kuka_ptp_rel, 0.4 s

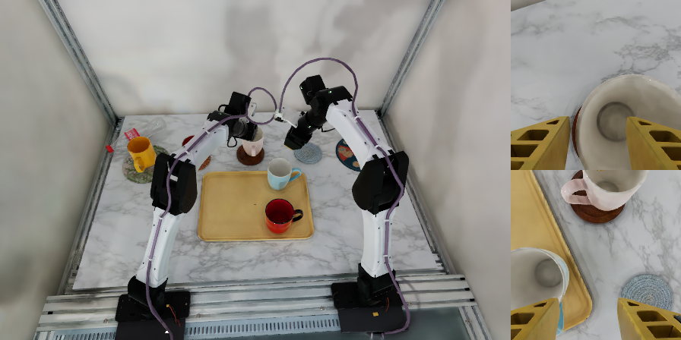R joints 18 121 122 -70 -17 -47, 449 -116 185, 24 38 -89, 91 -42 6, 39. L joints -27 137 125 -38 -3 -4, 556 26 116, 59 -25 -77, -38 -93 1, 36. Camera -166 36 897, 57 -4 -82, -5 -100 1

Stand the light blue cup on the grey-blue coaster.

R: PTP_REL {A1 0.95, A2 3.12, A3 2.93, A4 -0.15, A5 0.24, A6 0.10}
R: GRIP(38.3)
L: PTP_REL {A1 2.27, A2 -21.15, A3 -28.48, A4 9.60, A5 -1.58, A6 -1.36}
L: GRIP(36.0)
